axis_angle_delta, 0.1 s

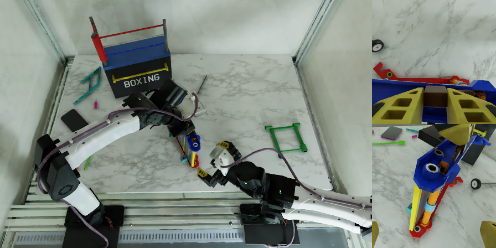R 150 -93 167, 67 65 -36, 74 -64 22, 92. L 256 -25 210, 26 -52 -81, -91 -41 -3, 19. Camera -170 -5 946, 50 -1 -87, -1 -100 1

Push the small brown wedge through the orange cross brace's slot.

right position: 0.0 0.0 0.0; rotation: 0.76 -0.64 0.11 0.1; gripper: 9.3
left position: -0.2 0.2 0.4; rotation: 0.74 0.67 0.00 1.6; gripper: 0.0
